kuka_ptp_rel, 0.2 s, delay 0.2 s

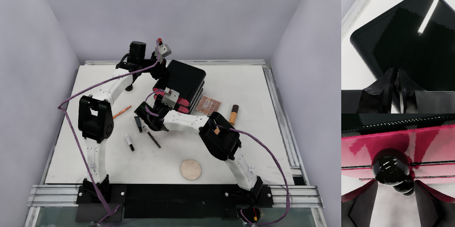R joints 57 128 95 -29 66 71, 392 32 99, 87 -33 -36, -42 -88 -21, 52. L joints -19 123 108 -20 39 22, 518 33 203, 42 -80 -44, -88 -47 0, 10. Camera -163 1 959, 51 2 -86, 1 -100 -2

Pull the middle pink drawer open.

R: PTP_REL {A1 0.05, A2 0.02, A3 -0.04, A4 -0.08, A5 0.08, A6 0.16}
R: GRIP(51.1)
L: GRIP(9.7)
